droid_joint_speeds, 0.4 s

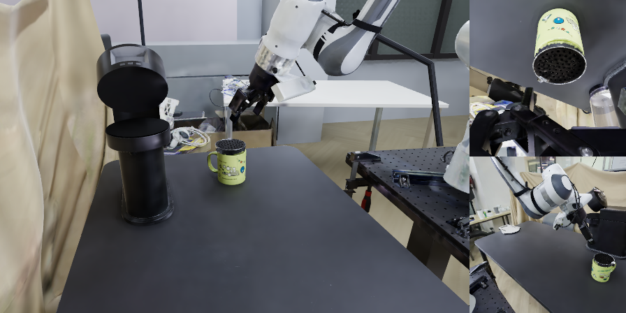R joints 21 15 -44 -137 -43 169 74, 545 -230 208, 29 -41 -86, 80 60 -2, 84. Camera 719 602 460, -16 -90 -39, -98 17 0

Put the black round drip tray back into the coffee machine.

[-0.17, 0.14, 0.12, 0.01, 0.07, 0.13, -0.07, 0.00]
